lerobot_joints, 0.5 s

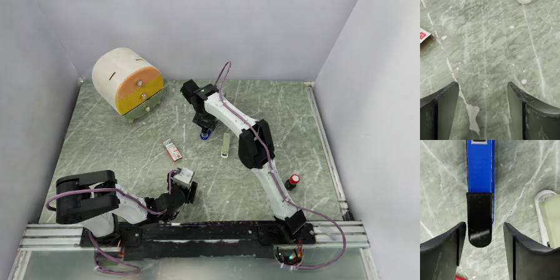R joints 37 142 134 -71 24 62, 427 -31 60, 37 -22 -90, -46 -89 3, 45. L joints -74 90 14 51 -45 -17, 189 43 40, 85 -42 -30, -44 -90 -1, 56. Camera -186 4 948, 52 -4 -85, -2 -100 4
{"right_j1.pos": 37.4, "right_j2.pos": 142.4, "right_j3.pos": 133.7, "right_j4.pos": -71.3, "right_j5.pos": 23.7, "right_j6.pos": 61.9, "right_grip.pos": 53, "left_j1.pos": -74.4, "left_j2.pos": 90.3, "left_j3.pos": 13.6, "left_j4.pos": 51.4, "left_j5.pos": -45.3, "left_j6.pos": -17.4, "left_grip.pos": 65}

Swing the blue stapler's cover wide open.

{"right_j1.pos": 36.6, "right_j2.pos": 143.5, "right_j3.pos": 132.0, "right_j4.pos": -67.3, "right_j5.pos": 23.1, "right_j6.pos": 60.6, "right_grip.pos": 53, "left_j1.pos": -74.4, "left_j2.pos": 90.2, "left_j3.pos": 13.6, "left_j4.pos": 51.4, "left_j5.pos": -45.3, "left_j6.pos": -17.4, "left_grip.pos": 66}
